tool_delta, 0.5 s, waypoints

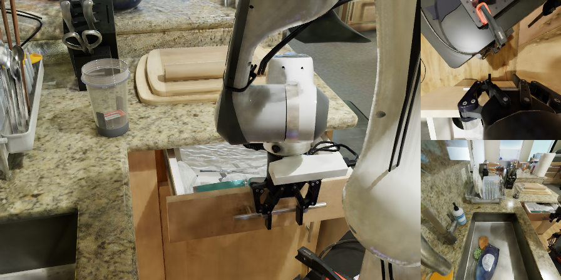R 150 645 684, 3 99 -16, -98 -1 -20, 63. Camera 555, 0 54 84, 100 0 0

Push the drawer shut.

R418498490501473500499
